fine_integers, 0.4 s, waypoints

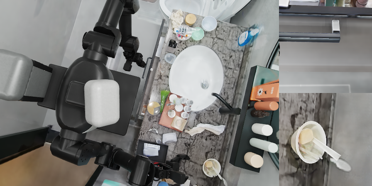R 596 -244 556, 82 9 -56, 13 -99 2, 92. L 184 318 218, 46 -18 -87, -88 0 -47, 0. Camera 234 12 1630, -2 7 -100, 97 26 0
59581,-24358,55643,-27321,-1939,-14528,9240,18433,31836,21770,-19627,20584,-6780,0

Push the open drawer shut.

59581,-24358,55643,-27321,-1940,-14528,9240,23893,31878,22355,-19408,20343,-7075,0
